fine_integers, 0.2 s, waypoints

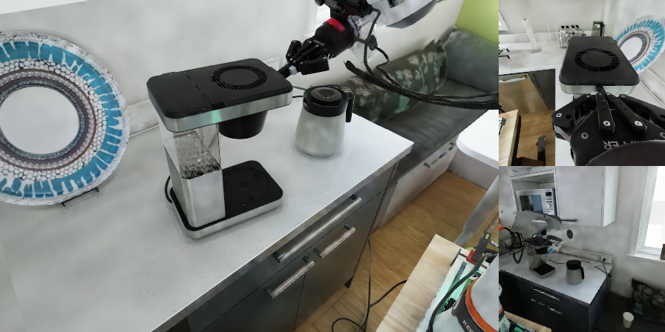R 538 -27 518, 28 87 -41, 95 -31 1, 1. Camera 127 490 810, 54 -54 -64, -71 -70 0
53753,-2699,51788,-17804,-13037,-11587,56

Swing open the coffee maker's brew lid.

54474,-582,56788,-17948,-13093,-11449,23
